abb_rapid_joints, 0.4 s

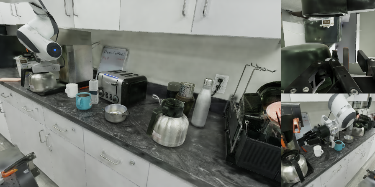R joints 17 13 31 -121 115 136 -141, 391 601 260, 1 98 -21, -100 1 1, 39. Camera 121 -472 396, 74 57 -34, 63 -77 9
MoveAbsJ [17.2,13.3,31.2,-120.5,115.0,135.8,-141.4], vmax, fine, tool0;
g_MoveTo 39.5;

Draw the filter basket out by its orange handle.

MoveAbsJ [17.0,11.7,31.2,-121.2,115.7,133.6,-141.5], vmax, fine, tool0;
g_MoveTo 39.3;
